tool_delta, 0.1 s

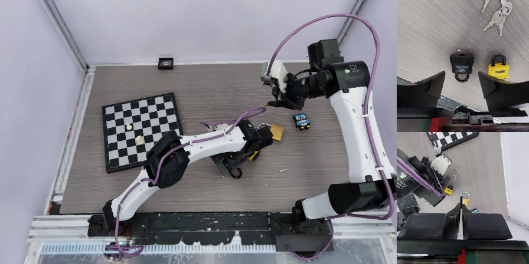R 210 642 462, -60 73 32, 25 -22 94, 5. L 96 908 382, -23 94 26, 79 2 61, 82. Camera 953, -2 87 49, 100 3 0

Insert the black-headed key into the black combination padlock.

R500500500500500500495 L497501517499499502501
